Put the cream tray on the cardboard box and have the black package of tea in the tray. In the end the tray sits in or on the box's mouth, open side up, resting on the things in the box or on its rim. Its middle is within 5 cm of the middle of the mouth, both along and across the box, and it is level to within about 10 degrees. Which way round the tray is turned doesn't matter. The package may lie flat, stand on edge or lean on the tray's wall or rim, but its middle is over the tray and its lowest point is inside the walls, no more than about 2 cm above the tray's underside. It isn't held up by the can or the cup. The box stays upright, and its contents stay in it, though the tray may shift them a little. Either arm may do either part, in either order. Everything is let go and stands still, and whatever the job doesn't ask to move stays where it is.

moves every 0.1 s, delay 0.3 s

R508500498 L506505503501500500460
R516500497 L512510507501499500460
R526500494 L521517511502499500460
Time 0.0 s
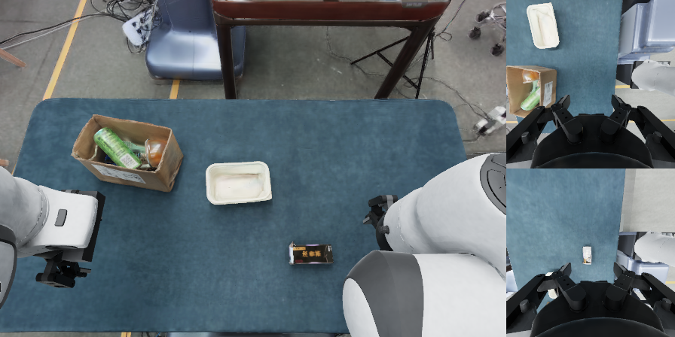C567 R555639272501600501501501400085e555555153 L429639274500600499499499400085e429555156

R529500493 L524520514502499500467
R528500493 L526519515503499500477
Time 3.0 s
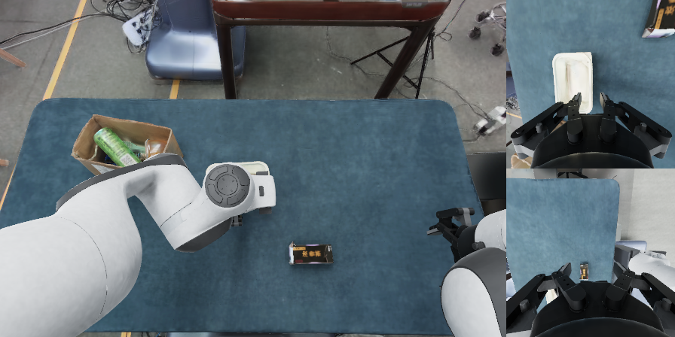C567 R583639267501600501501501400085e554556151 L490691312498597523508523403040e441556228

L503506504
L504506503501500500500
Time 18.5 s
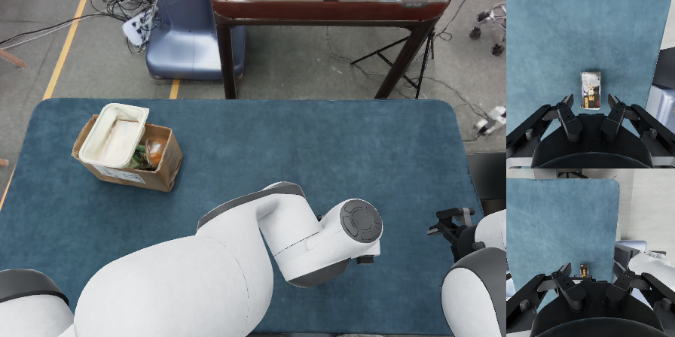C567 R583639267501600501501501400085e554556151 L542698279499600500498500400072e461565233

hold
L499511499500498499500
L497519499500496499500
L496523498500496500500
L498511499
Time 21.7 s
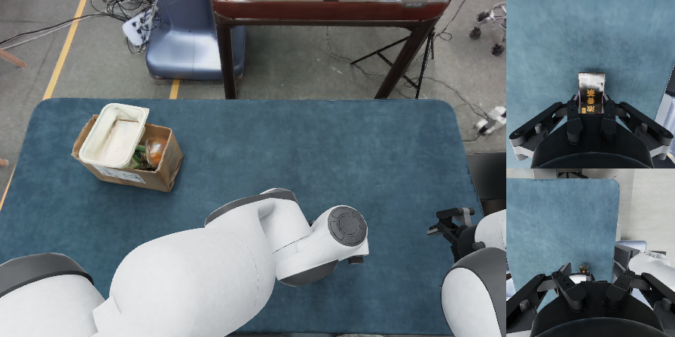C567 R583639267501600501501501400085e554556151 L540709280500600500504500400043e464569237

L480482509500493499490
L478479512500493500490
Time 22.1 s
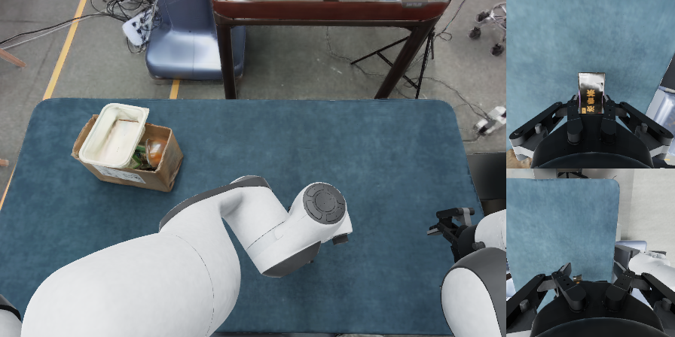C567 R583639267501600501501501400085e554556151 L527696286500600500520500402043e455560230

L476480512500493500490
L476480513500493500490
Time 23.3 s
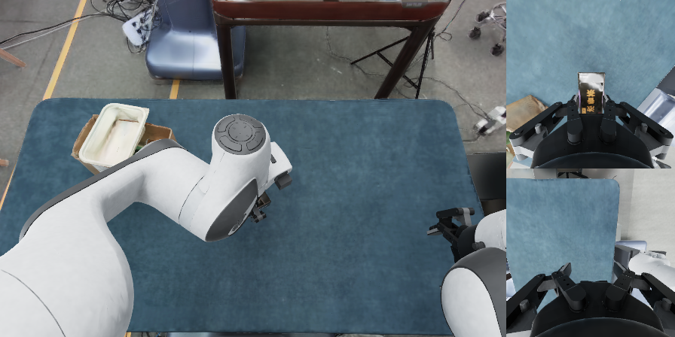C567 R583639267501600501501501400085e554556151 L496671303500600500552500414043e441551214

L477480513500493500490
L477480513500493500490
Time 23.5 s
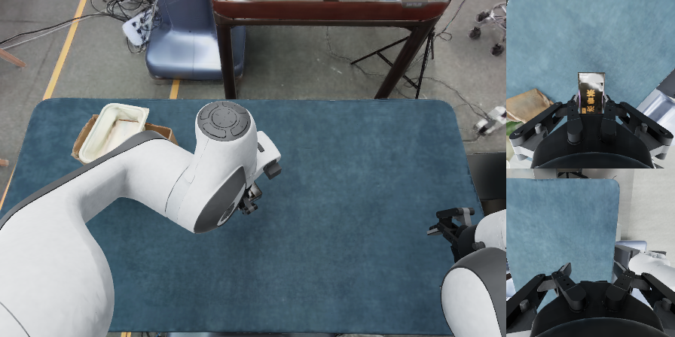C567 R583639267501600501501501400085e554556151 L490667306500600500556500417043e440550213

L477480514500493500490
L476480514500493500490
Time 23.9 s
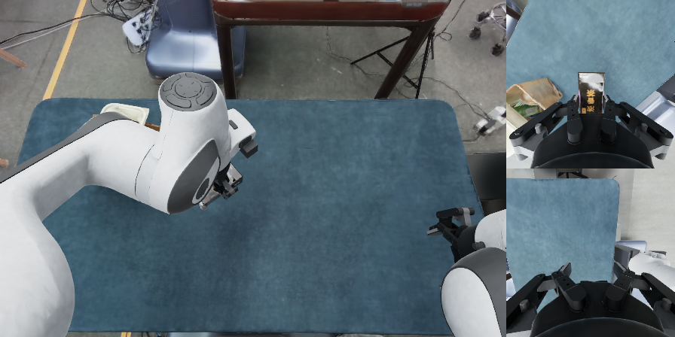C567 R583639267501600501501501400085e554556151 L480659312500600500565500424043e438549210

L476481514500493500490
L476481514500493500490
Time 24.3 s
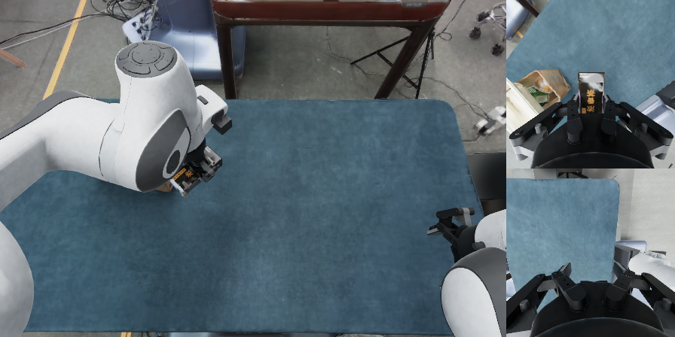C567 R583639267501600501501501400085e554556151 L469652317500600500573500432043e436549209

L474483515499493500490
L475484516499493500490
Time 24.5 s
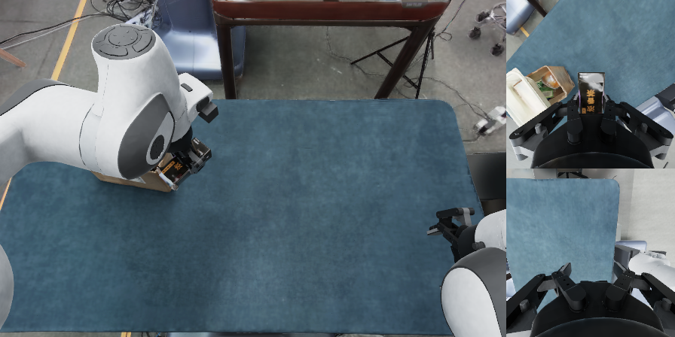C567 R583639267501600501501501400085e554556151 L463648320500600500577500436043e435549209

L475486516500492500490
L474487516500492500490
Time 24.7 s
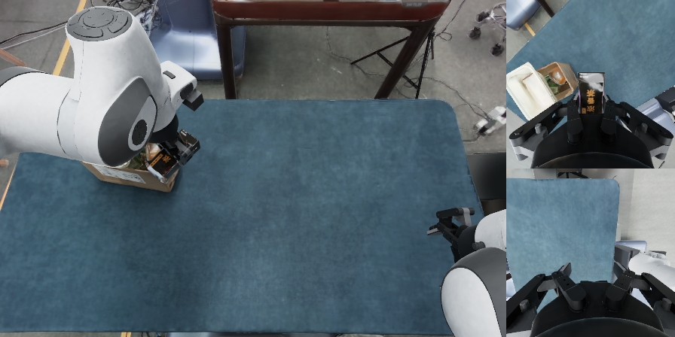C567 R583639267501600501501501400085e554556151 L459645322500600500579500439043e434549209

L473490516500493501490
L472491518500493501490
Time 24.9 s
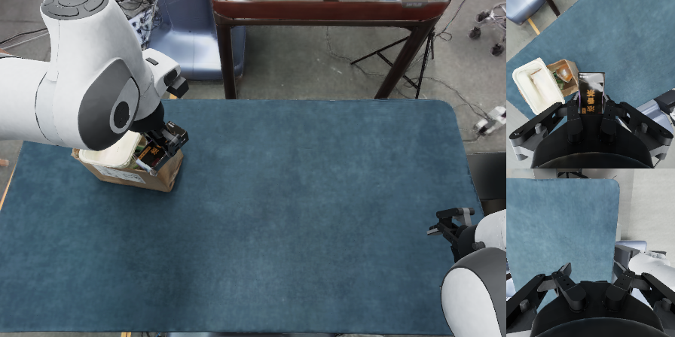C567 R583639267501600501501501400085e554556151 L452641326500600500584499445043e433549211

L472496518500493500490
L472500517500493500490
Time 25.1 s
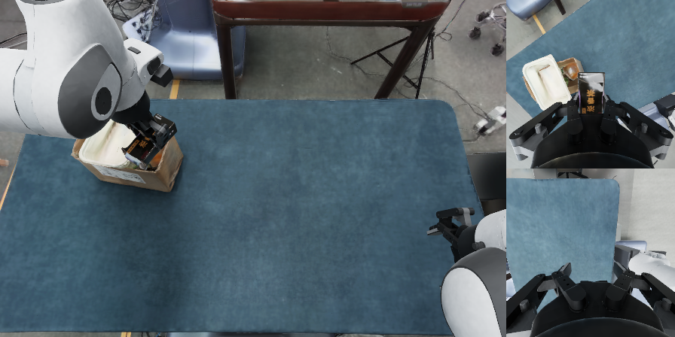C567 R583639267501600501501501400085e554556151 L446639329500600500587500450043e432549213

L473507516500493500490
L476512516500493500490
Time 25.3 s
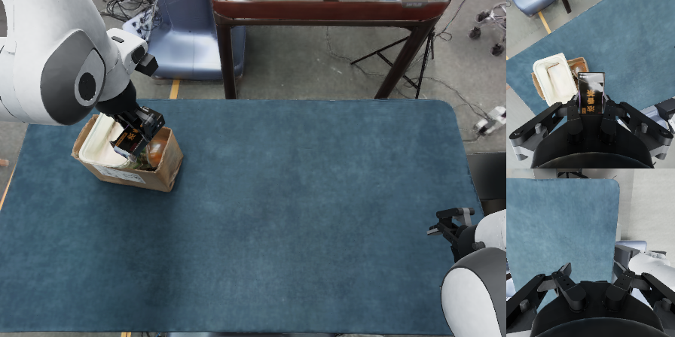C567 R583639267501600501501501400085e554556151 L440638333500600500589500455043e431550215

L478517515500492500490
L480520514501492500490
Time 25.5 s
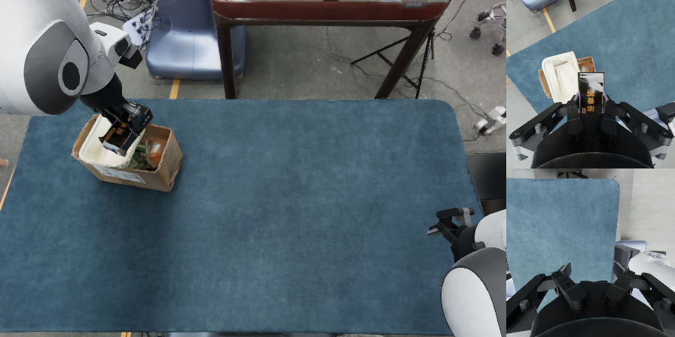C567 R583639267501600501501501400085e554556151 L435638335500600500591500459043e430551218

L490512508501496500490
L492510507501497500490
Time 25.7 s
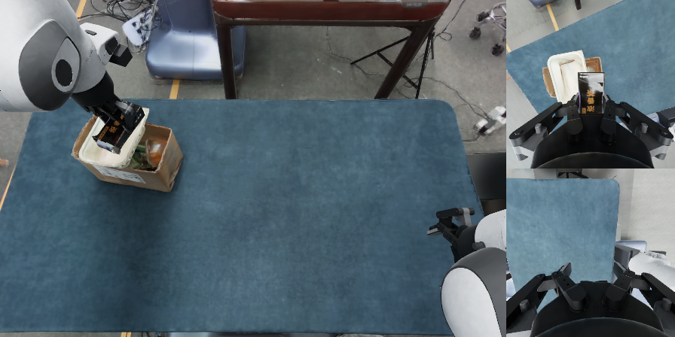C567 R583639267501600501501501400085e554556151 L429641338500600499593500464043e429552221

L490510507500496500490
L487514509500495500490
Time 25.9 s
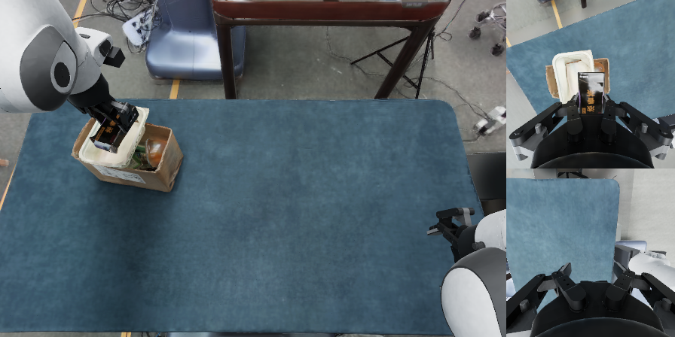C567 R583639267501600501501501400085e554556151 L424647341500600499595500470043e428554225

L492509507
L496500506501498500490
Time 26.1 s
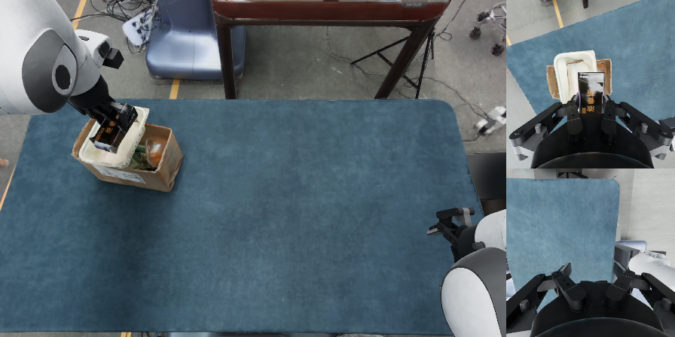C567 R583639267501600501501501400085e554556151 L422648342500600500596500472043e428554226

L494498505501498500490
L491501505500498500490
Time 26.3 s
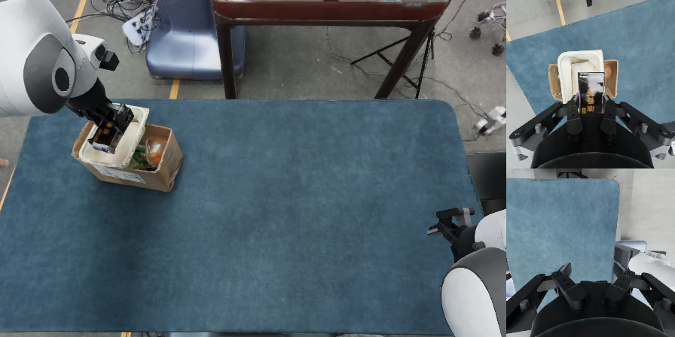C567 R583639267501600501501501400085e554556151 L419652343500600499597500475043e427555228

L493502505500498500490
L495500506
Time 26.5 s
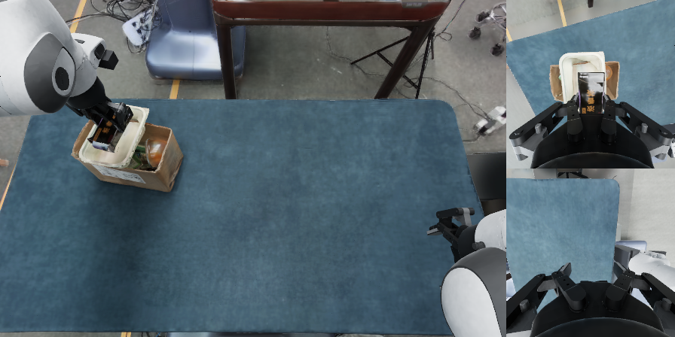C567 R583639267501600501501501400085e554556151 L418652344500600500597500477043e427556229

L496499505500498499490
L494500504
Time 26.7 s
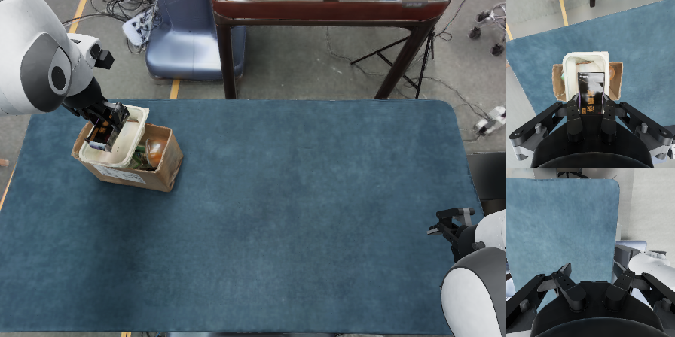C567 R583639267501600501501501400085e554556151 L416653345500600499598500478043e427556230

L495501504500498500490
L498499502
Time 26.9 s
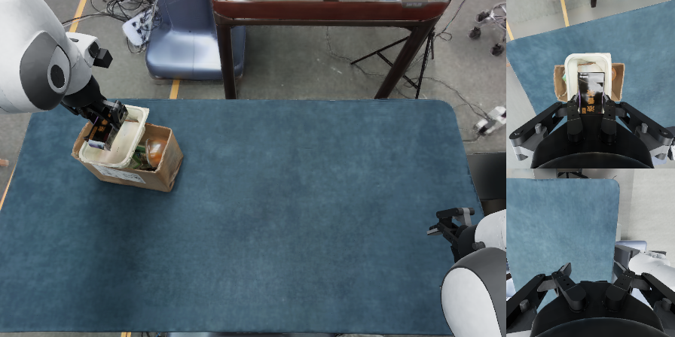C567 R583639267501600501501501400085e554556151 L415653346500600500598500479043e426557231

L501498502
L500498501
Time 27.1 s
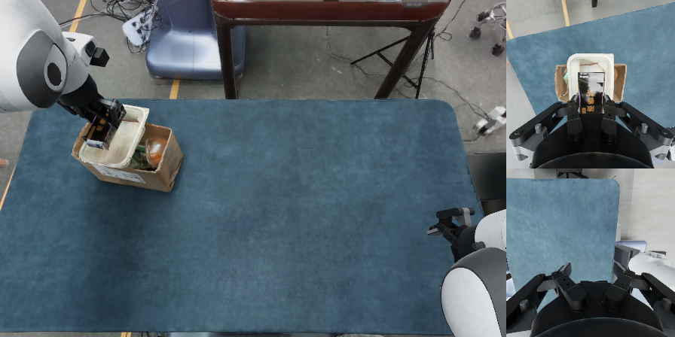C567 R583639267501600501501501400085e554556151 L414654346500600499598500480043e426557232

hold
hold
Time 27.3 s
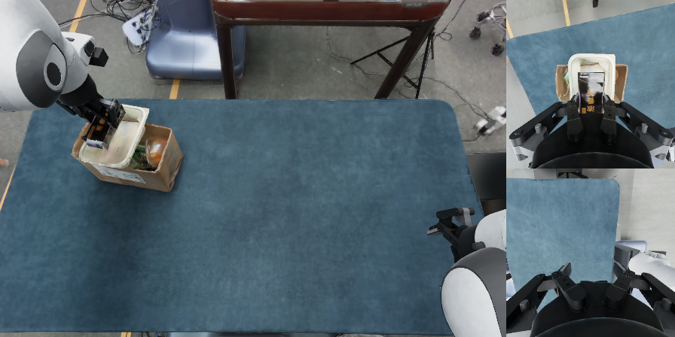C567 R583639267501600501501501400085e554556151 L414654347500600499598500481043e426557232

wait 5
L501511501
L501522501
L501528502
L500523502
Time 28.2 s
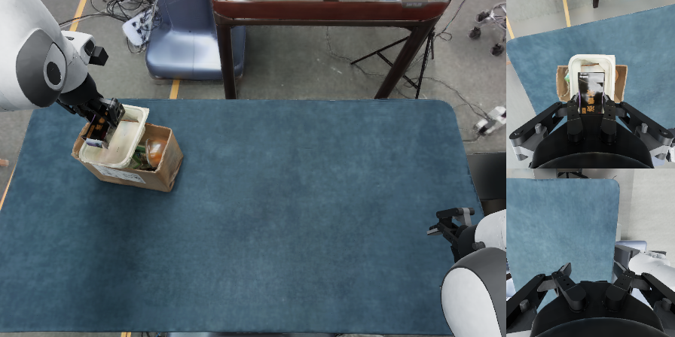C567 R583639267501600501501501400085e554556151 L414654347500600499598500481043e426558232

L500514501
L501508501
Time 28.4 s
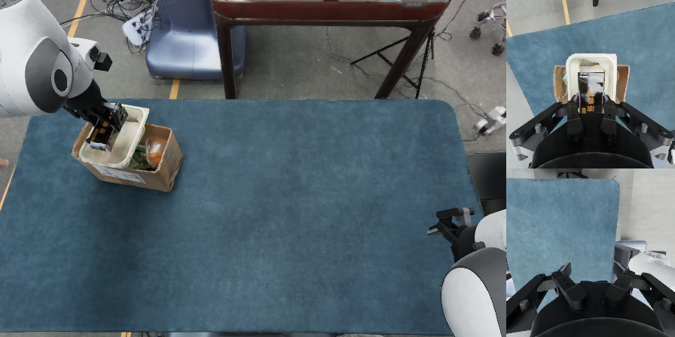C567 R583639267501600501501501400085e554556151 L414659347500600499598500481043e426558234

L501508501
L500508501
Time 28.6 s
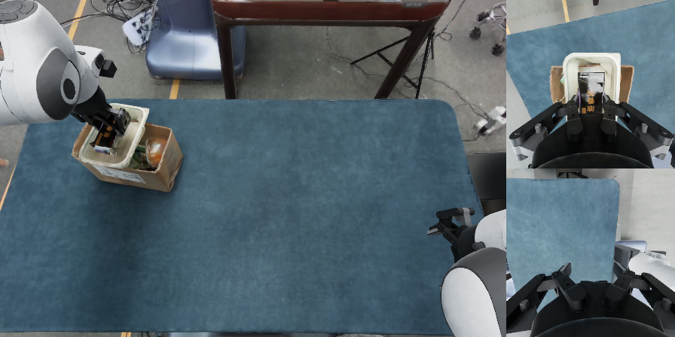C567 R583639267501600501501501400085e554556151 L414663347500600499598500481043e426559235

L500509500
L500509501
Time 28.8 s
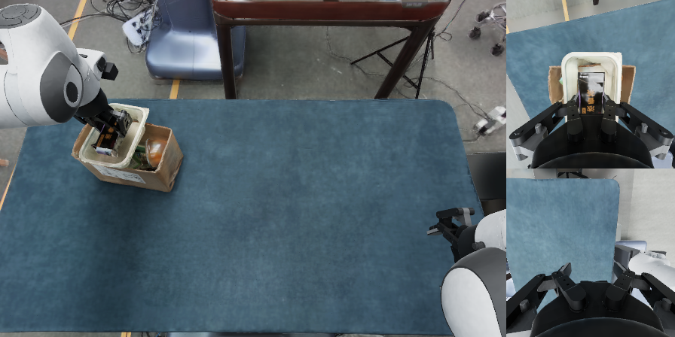C567 R583639267501600501501501400085e554556151 L414664347500600499598500481043e426560236

L500508501
L500508501
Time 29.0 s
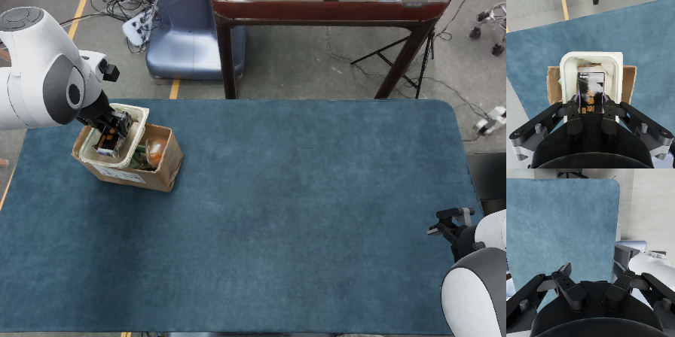C567 R583639267501600501501501400085e554556151 L414666347500600499598500481043e426560236

L500507500
L500504500
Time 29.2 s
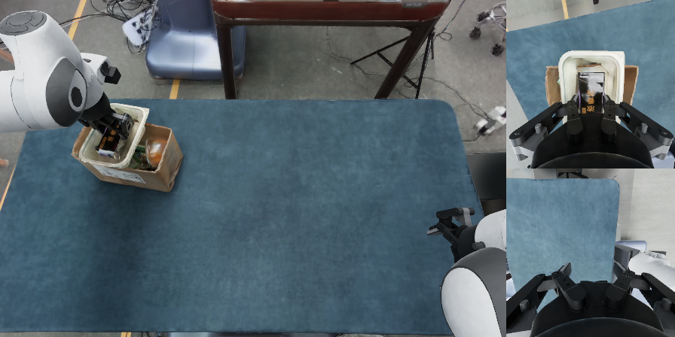C567 R583639267501600501501501400085e554556151 L414668347500600499598500481043e426560237

hold
hold
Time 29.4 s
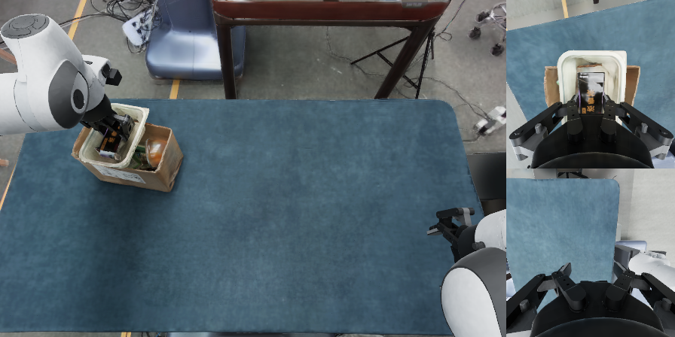C567 R583639267501600501501501400085e554556151 L414669347500600499598500481043e426561237

hold
L500500501500501500514
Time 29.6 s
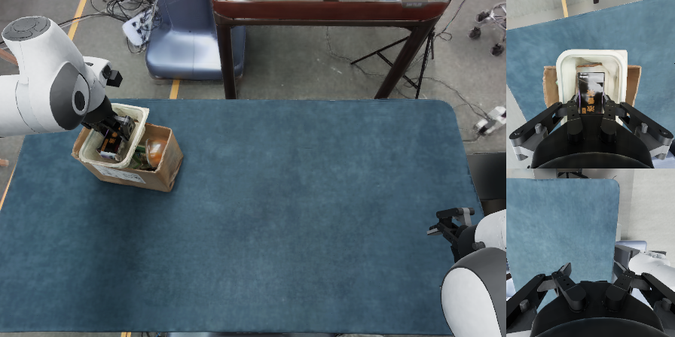C567 R583639267501600501501501400085e554556151 L414670347500600499598500481043e426561237

L500500501500501500511
L500500501500500500511
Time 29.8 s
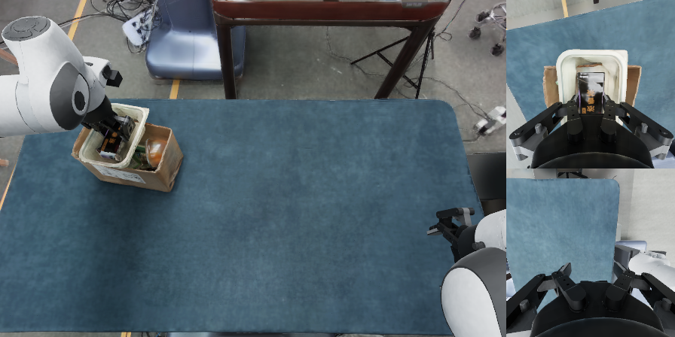C567 R583639267501600501501501400085e554556151 L414670347500600500598500481043e426561237

L501499500500500500506
L501492500
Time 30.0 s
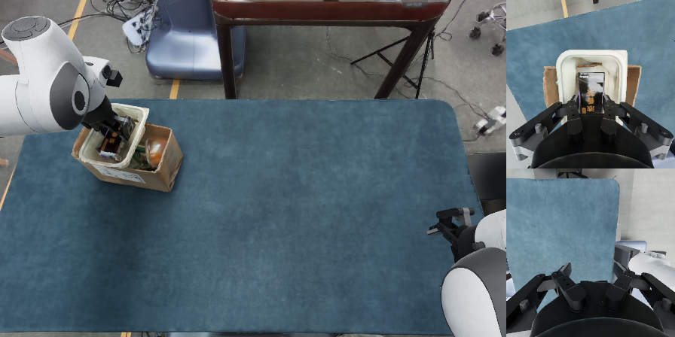C567 R583639267501600501501501400085e554556151 L414670347500600500598500481046e426561238

L500484500
L500467497
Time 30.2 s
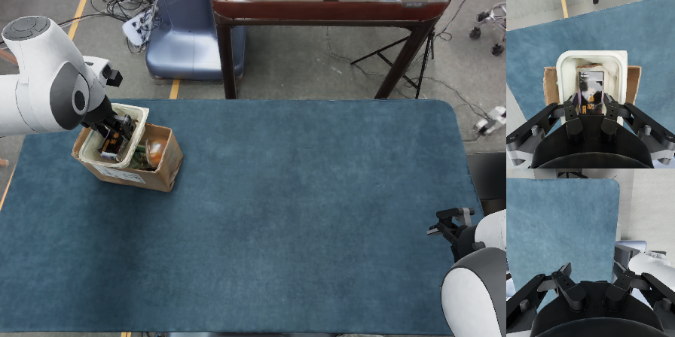C567 R583639267501600501501501400085e554556151 L414670347500600500598500481054e426561238

L500457495
L501454488
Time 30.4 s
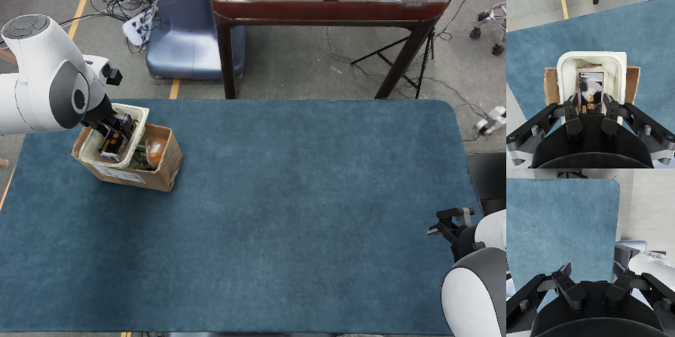C567 R583639267501600501501501400085e554556151 L414668348500600500598500481054e426560237

L501458483
L501469482
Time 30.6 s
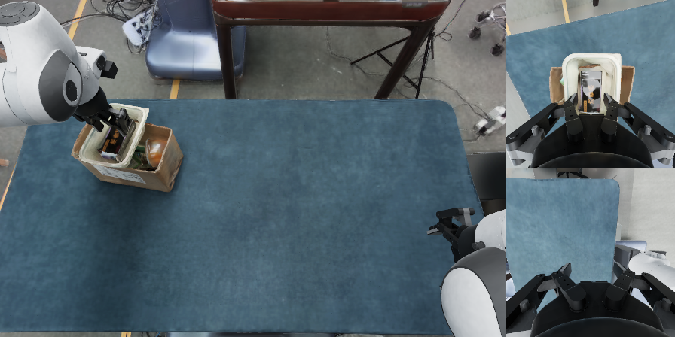C567 R583639267501600501501501400085e554556151 L414661347500600500598500481054e426559234

L501475483
L500490490
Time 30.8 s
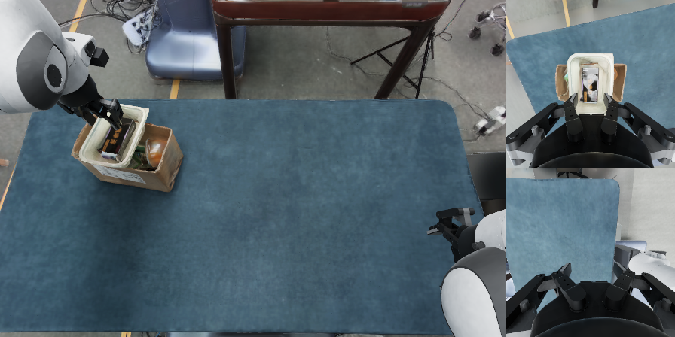C567 R583639267501600501501501400085e554556151 L414651345500600500598500481054e426556230

L500498496
L499502500
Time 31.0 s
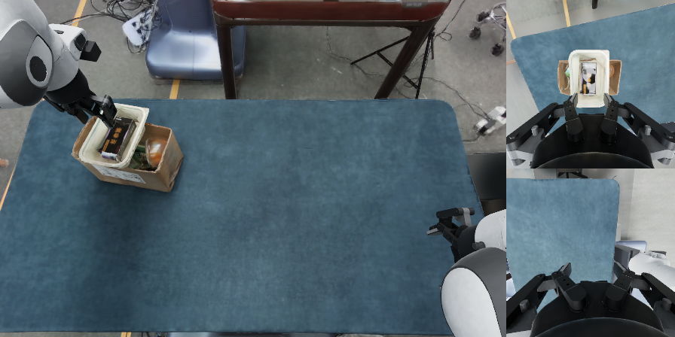C567 R583639267501600501501501400085e554556151 L415644341500600500598500481054e427554225

hold
hold
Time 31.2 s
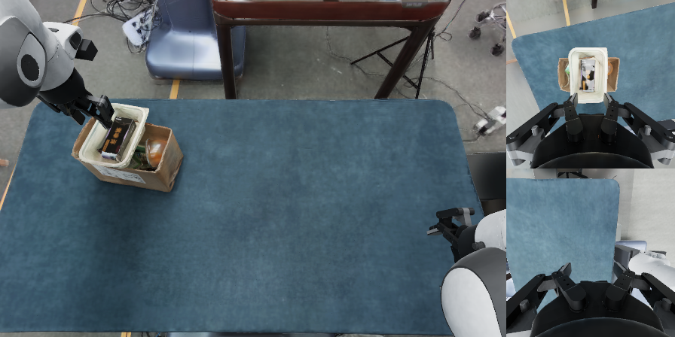C567 R583639267501600501501501400085e554556151 L415642340500600500598500481054e427553223

hold
hold
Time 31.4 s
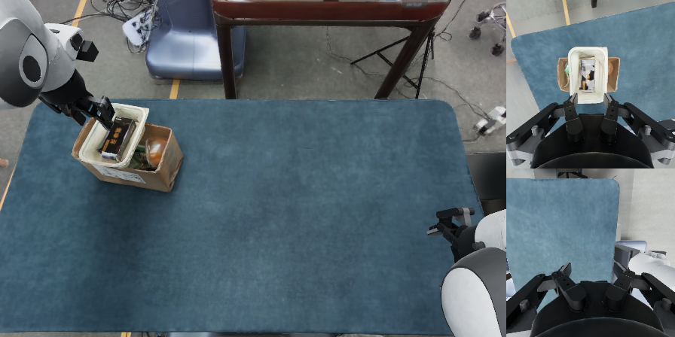C567 R583639267501600501501501400085e554556151 L415643340500600500598500481054e427553223

hold
hold
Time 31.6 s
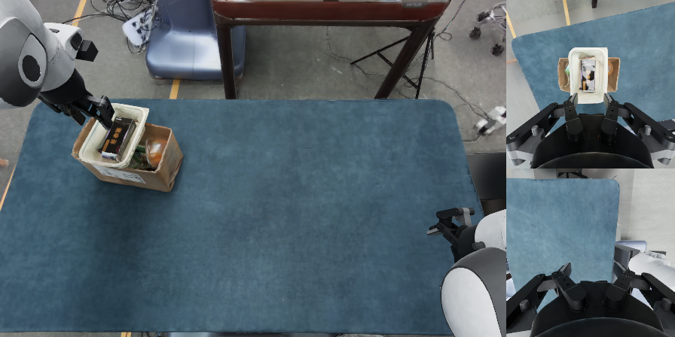C567 R583639267501600501501501400085e554556151 L415643340500600500598500481054e427553223

hold
hold
